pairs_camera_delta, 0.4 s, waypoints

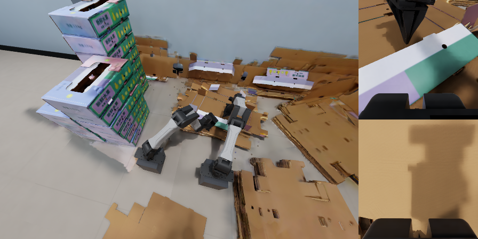R 407 -27 1063, -14 31 94, 88 47 -2, 0. L 289 67 1041, 76 -5 65, 47 73 -49, 0. Camera 959, 0 -56 -83

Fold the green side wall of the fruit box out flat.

R: position x=-18 y=+32 z=-20 rotation rx=-9.3 ry=-4.0 rz=+2.7 | L: position x=-1 y=+2 z=+2 rotation rx=-0.4 ry=-0.3 rz=+0.2
